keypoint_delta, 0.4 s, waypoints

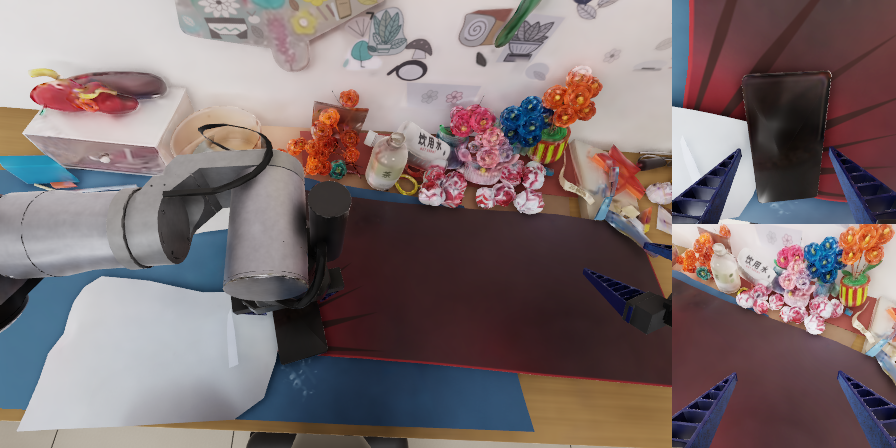R 397 392 142, -27 63 72, 93 -1 36, 103. L -47 534 110, -1 100 0, 97 1 25, 91. Camera 553, 4 90 43, 100 -4 0

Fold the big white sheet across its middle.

R396524544511528478513531472 L446472496468494513542500555
